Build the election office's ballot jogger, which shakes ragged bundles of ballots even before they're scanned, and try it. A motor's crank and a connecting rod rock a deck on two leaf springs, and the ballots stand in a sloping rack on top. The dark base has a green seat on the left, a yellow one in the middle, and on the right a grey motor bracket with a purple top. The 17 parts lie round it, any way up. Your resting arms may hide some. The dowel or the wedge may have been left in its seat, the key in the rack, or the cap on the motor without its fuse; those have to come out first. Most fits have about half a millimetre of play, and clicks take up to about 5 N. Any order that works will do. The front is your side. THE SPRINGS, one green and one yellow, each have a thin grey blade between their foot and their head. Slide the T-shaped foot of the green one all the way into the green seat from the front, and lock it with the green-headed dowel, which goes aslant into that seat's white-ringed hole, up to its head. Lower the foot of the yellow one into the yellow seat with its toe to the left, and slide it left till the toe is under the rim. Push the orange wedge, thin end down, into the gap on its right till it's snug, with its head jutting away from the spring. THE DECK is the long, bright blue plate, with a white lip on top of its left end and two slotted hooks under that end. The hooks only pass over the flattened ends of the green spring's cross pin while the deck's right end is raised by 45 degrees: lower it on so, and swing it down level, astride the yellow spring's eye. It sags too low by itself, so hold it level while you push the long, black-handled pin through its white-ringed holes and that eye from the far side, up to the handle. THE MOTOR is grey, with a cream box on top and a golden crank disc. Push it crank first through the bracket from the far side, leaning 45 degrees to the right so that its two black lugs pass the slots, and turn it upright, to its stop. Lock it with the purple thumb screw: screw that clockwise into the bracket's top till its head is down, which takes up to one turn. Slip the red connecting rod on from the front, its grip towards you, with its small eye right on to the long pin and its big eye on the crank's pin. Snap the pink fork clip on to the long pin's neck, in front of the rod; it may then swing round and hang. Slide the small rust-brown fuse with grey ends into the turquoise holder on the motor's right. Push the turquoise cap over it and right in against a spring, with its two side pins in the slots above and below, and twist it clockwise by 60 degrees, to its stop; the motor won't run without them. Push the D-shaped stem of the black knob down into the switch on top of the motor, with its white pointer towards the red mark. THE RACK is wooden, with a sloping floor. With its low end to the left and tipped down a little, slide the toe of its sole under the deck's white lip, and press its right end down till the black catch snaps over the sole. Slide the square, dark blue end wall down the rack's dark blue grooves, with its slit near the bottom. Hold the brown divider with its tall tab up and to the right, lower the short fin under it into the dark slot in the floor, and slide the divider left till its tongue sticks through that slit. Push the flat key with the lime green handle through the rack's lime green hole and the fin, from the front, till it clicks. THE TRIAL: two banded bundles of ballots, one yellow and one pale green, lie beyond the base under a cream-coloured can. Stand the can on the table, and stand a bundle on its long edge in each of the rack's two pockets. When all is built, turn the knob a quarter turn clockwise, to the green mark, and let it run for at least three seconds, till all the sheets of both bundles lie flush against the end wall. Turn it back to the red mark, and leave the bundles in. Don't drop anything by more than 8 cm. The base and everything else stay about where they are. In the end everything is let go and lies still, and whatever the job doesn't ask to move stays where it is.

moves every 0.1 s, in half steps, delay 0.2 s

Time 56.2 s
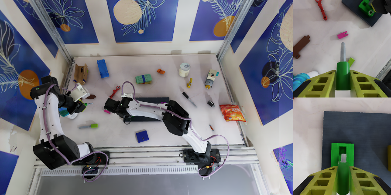C560 R468722356503587550600495502012 L414686345534590527564499423016

R502492523505504503490
R501492521505502503490
R502492519505502503490
R500492518505502503490
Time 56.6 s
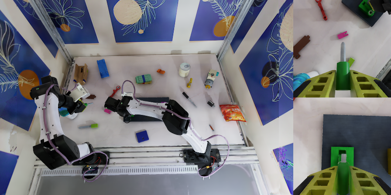C560 R468722357503587550600495501012 L414686345534590527564499423016

R501492516505504503490
R501492516505504503490
R501492516505504503490
R502492514505504503490
R500492513
R501492512
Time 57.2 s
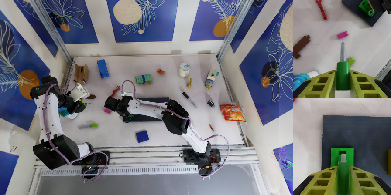C560 R468722358503587550600496501012 L414686345534590527564499423016

R500492509
R501494507
R501494507
R501494507
R501494507
R501494507
R501494507
R500494504
R500494504
R500494504
R500494504
R500494504
R500494504
R500494504
R500494504
R500494504
R500498504500498500490
R500500504497496501490
R500500509
R498498513
R499496520499498502490
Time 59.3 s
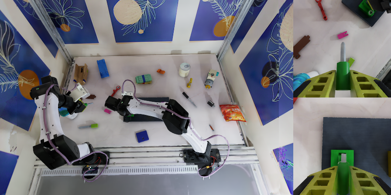C560 R468722359503586550600496501012 L414686345534590527564499423016

R500492524504500502490
R500490522
R500490522504502502490
R499492515501500503490
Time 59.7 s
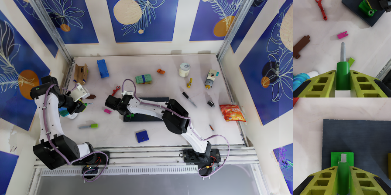C560 R468722360503586551600496501012 L414686345534590527564499423016

R498494510
R497496505497498501490
R498500499495496502490
R496502494493496501490
R496502494493496501490
R495504491493494501490
R495504491493494501490
R495504491491494500490
R495504491491494500490
R495504491493494501490
R495504491493496501490
R495504491493496501490
R497504492493496501490
R497504492493496501490
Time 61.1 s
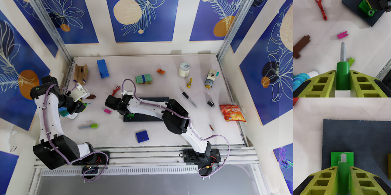C560 R468722360503586551600496501012 L414686345534590527564499423016

R497504492493496501490
R495504491493498501490
R497504492493498501490
R497504492
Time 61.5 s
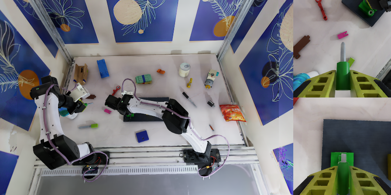C560 R468722360503587550600496502012 L414686345534590527564499423016

R497504492
R497502492
R497502492
R498502495497498501526
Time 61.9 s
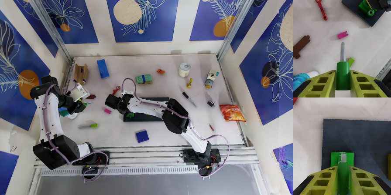C560 R468722360503587549600496502012 L414686345534590527564499423016

R499500497500500500526
R504500497501500498521
R510510483496498494500
R509506462493496492500
R511498450491496491500
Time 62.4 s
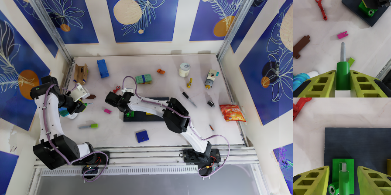C560 R468720364502586552600498500037 L414686345534590527564499423016

R510480441491496491500
R511464434491496491500
R506460432492496494500
R502462435493496497500
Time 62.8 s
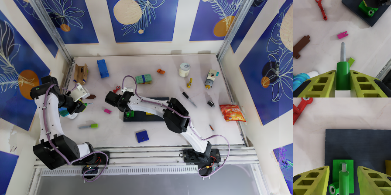C560 R468718364502585552600498500037 L414686345534590527564499423016

R509476444491496496500
R516484452492498494500
R519490456492498494500
R517492455492498494500
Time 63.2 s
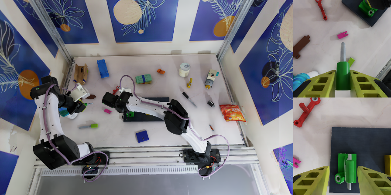C560 R466714360501585553600498502037 L414686345534590527564499423016

R516492457491498496500
R516492457491498496500
R514494460493498497500
R513504468493498497500
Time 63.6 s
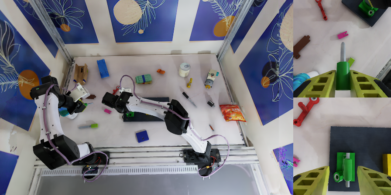C560 R466713359501585552600498502037 L414686345534590527564499423016

R511518481492500494500
R509524491492500494500
R504520495495500496500
R501518498
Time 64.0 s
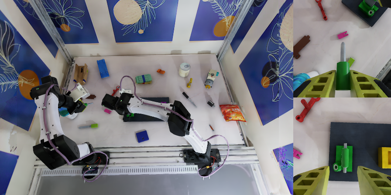C560 R467710355501586551600498502037 L414686345534590527564499423016

R500516500
R498512504
R496512503
R498510504
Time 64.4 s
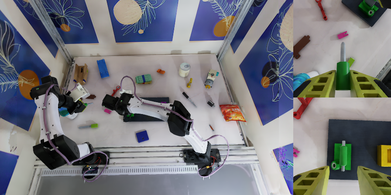C560 R468711355502587550600497502037 L414686345534590527564499423016

R498510504
R498510504
R496510503
R498510504
R498508504
R499504502
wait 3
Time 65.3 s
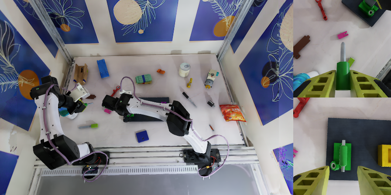C560 R468712354503587550600495502037 L414686346534590527564499423016

hold
R500488491496494500500 L506508507500504504490
R502478481491490500500 L514514513498510508490
R509460458485480504500 L532530517496520514490
R516440439479470508500 L546544520492526516490
R519434441480472508500 L537542515493520514490
R515420441484472515500 L538546518494522517490
R515424441487472514500 L543548521495526520490
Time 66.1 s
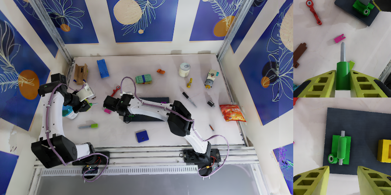C560 R470713350501590543599495509037 L420689347534592522554500416016

R517442446489474510500 L542544518494524517490
R515446445489474510500 L545548517494524517490
R516444443490474513500 L546550520495526520490
R512446451492476512500 L543544516496524518490
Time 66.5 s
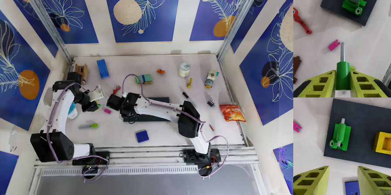C560 R472707344493593537598500519037 L429695350531594513539500408016

R518434440490470517500 L545546517498526519490
R526426431487462518500 L545546517499528520490
R529428430487462518500 L544544514500526518490
R542430449487460523500 L549548512499528520490
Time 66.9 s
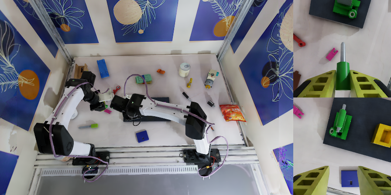C560 R476704338489595530596502528037 L438701351526596507523500403016

R558442466487456523500 L551550513499528520490
R550456479491464520500 L539540512501522516490
R547460503496468522500 L526532510501514512490
R545466513501470525500 L517522510505508509490
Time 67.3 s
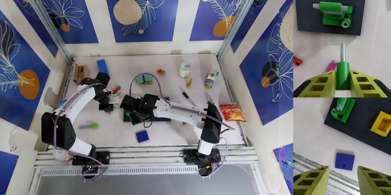C560 R485699330481596520590509543037 L447709352520598501507499400016

R560476518501468525500 L522524506503508508490
R539468516504474524500 L516522503501506507490
R533464515509472528500 L511522501499502506490
R534468516512470530500 L505520498499500506490
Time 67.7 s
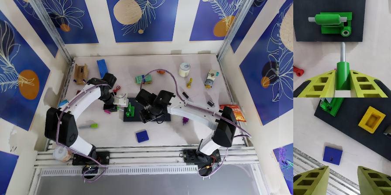C560 R498700334477596515586513550037 L452711354518598501500501400016

R553474519512468530500 L506522496497500507490
R539466521513474528500 L504522495497500507490
R533464520519470529500 L501520494497498507490
R535470519523468531500 L499518493497498507490
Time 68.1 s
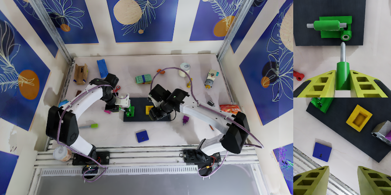C560 R509701337470594514581518556037 L453713354518598500499501400016

R551474522525466532500 L499516493497500507490
R536468522524472529500 L497516492497500507490
R530466521531470528500 L497514492498500508490
R534468523535468528500 L496514494498500508490
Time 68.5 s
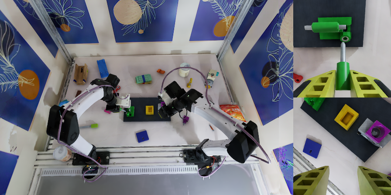C560 R520702341463591516576520562037 L454714353518598500499500400016

R552472527540468528500 L496512494499500506490
R534466525536472526500 L495512496499500506490
R523464522540472523500 L497510496
R520466523541472522500 L498506499
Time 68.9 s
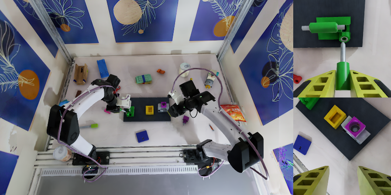C560 R531703345456587521571519568037 L454715353517599500499500400016

R532468526544476519500
R541468531547478518500
R539468530548480516500
R536468526545482513500
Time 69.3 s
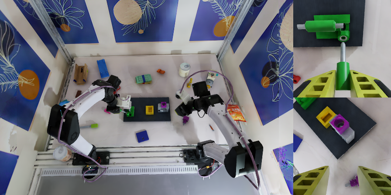C560 R539704348451582528567515573037 L454716353515599499499500400016

R528468524543484512500
R518466522540484510500
R513466519536486508500
R499464515531486508500
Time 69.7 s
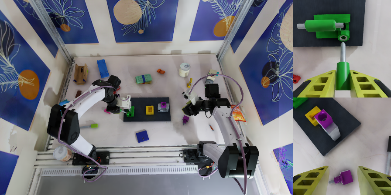C560 R549705352449577537566508574037 L454716353515599499499500400016

R497466512527490508500
R498468510523492507500
R502470510521496508500
R504470511519498507500
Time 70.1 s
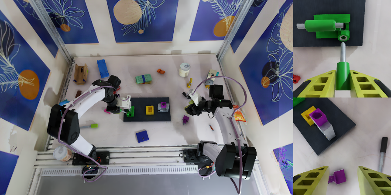C560 R552706353448575541565504575037 L454716353515599499499500400016

R503472508517500506500
R503474508517500506500
R498474508517498506500
R496470509517496506500
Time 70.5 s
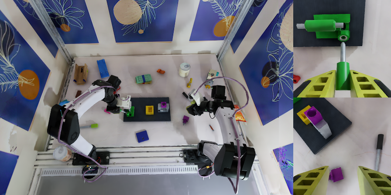C560 R555706353449575543568504573037 L454716353515599499499500400016

R491468509519494507500
R489468508519494507500
R489468508519492507500
R488468507519492507500
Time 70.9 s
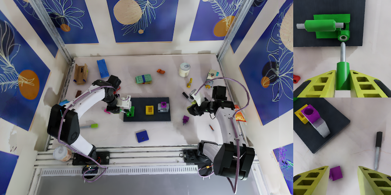C560 R556707353450575544569504572037 L454716353515599499499500400016

R490470506515494505500
R491478505512496503500
R496488505505498503500
R498494504
